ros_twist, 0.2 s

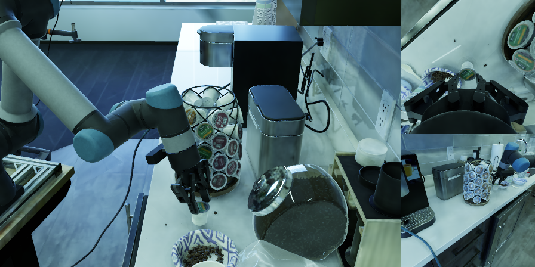R 649 9 83, 33 -8 -94, 25 97 1, 44. Camera 889 -800 749, -25 84 -49, 96 28 0

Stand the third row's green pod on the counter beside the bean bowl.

twist: {linear: {x: 0.005, y: 0.002, z: -0.063}, angular: {x: 0.02, y: -0.05, z: 0.00}}
gripper: {position: 0.005}
